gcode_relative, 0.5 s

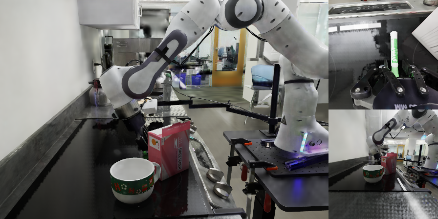R 571 3 11, -44 3 -90, 8 100 0, 44. Camera 581 823 424, -7 -96 -29, -100 7 0

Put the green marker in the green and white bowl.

G91 G1 X-0.4 Y0.1 Z-0.1 A0.0 B0.0 C0.1 S0.1
